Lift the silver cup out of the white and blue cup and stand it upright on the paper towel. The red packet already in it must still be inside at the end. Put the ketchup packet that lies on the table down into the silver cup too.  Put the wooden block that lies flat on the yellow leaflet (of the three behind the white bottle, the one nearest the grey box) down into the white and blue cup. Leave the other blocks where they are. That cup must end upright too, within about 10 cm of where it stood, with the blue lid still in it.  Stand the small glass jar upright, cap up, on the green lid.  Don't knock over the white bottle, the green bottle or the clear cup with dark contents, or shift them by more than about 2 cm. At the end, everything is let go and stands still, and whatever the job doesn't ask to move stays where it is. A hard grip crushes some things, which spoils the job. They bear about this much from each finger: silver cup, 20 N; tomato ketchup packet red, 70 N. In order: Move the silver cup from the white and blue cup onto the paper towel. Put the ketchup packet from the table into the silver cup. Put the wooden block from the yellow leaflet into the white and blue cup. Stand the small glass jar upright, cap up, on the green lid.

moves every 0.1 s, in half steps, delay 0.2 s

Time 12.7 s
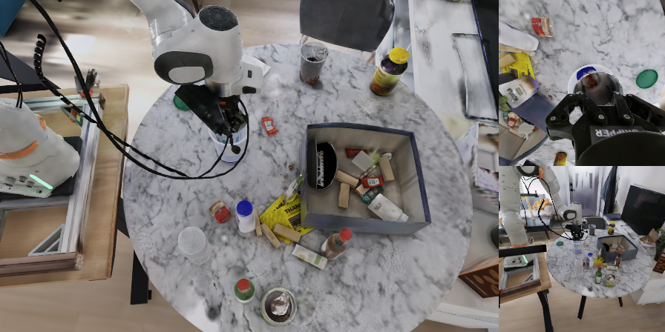C563 R486688374499600500433499575050e408538356

R499416498
R498416499
R497418497
R499420496
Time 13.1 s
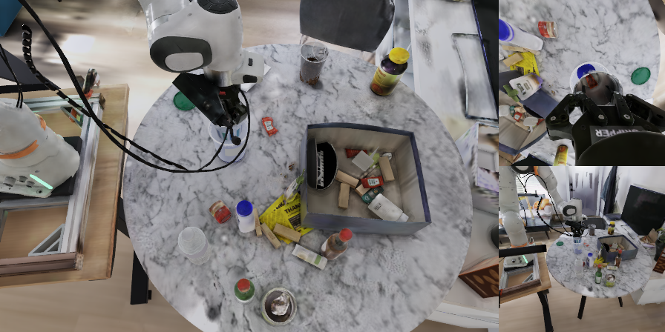C563 R487677375500600501433499575050e401535355

R499418496
R501414496
R501406498
R502398501
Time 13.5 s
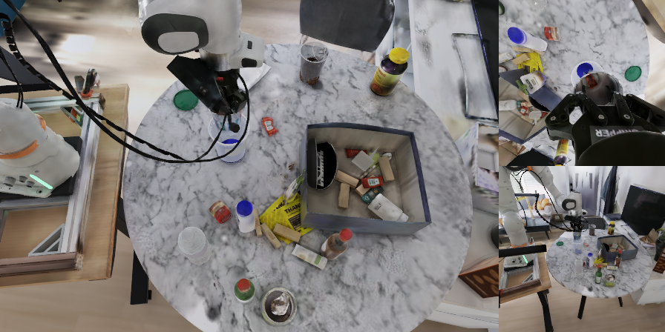C563 R486666375500600501433499575050e392532352

R506404527
R507414552
R512464588
R514512615
